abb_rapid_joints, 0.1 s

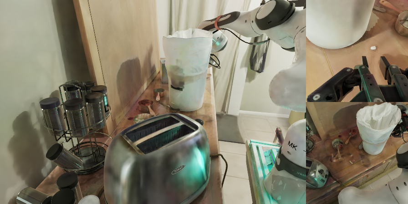R joints -90 56 41 -71 5 89 56, 407 -480 52, 28 69 -66, 93 -37 1, 25. Camera 272 532 426, 28 -86 -43, -95 -30 -2
MoveAbsJ [-89.9,55.9,40.9,-71.0,5.4,89.4,56.1], vmax, fine, tool0;
g_MoveTo 25.2;

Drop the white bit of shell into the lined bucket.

MoveAbsJ [-89.1,58.3,41.3,-68.1,7.5,87.1,58.0], vmax, fine, tool0;
g_MoveTo 24.8;
